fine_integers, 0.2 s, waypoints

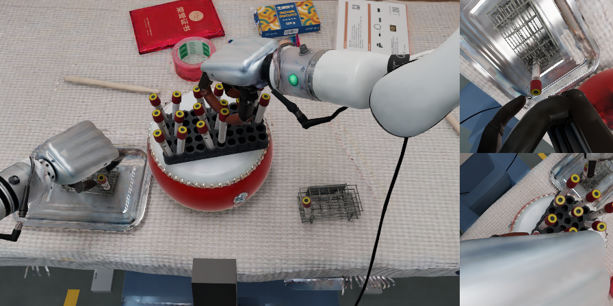R 347 7 236, -29 32 -90, 70 71 3, 14, tips -12 96 117, -29 110 147, -27 73 82, -42 76 72, -57 80 60. L 311 232 97, -2 -10 -100, 77 -64 5, 28, tips 8 98 122, 28 123 146, 27 80 87, 42 86 73, 58 86 61. Camera -12 -17 722, 51 3 -86, 2 -100 -2
34707,717,23590,-10318,-25239,-2729,1390,-1214,9633,11670,-2950,11040,14678,-2650,7330,8225,-4201,7568,7242,-5735,8045,5994,31107,23226,9739,27709,12974,-893,2786,812,9756,12248,2791,12288,14604,2653,7985,8712,4172,8565,7344,5762,8586,6077

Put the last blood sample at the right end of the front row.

34707,717,22590,-10354,-25223,-2709,0,-1215,9631,11674,-2949,11034,14675,-2650,7330,8224,-4201,7568,7242,-5735,8045,5993,31302,23430,8939,27678,12973,-866,3541,795,9785,12192,2792,12212,14583,2653,7985,8712,4175,8564,7349,5762,8586,6077
